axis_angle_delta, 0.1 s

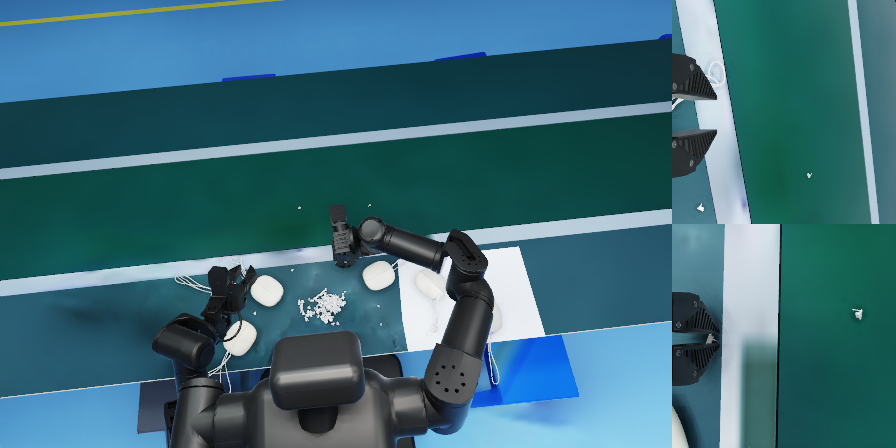R 415 -95 14, 0 0 -100, 1 -100 0, 9. L 399 219 109, 70 -12 -71, -18 -98 -1, 28. Camera 51 -48 1270, 37 -2 -93, -11 -99 -2

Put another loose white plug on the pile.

right position: 0.0 -0.1 -0.1; rotation: 0.78 -0.48 0.39 0.1; gripper: 0.0
left position: -2.4 0.7 -0.7; rotation: 0.20 0.98 0.04 12.7; gripper: 2.8
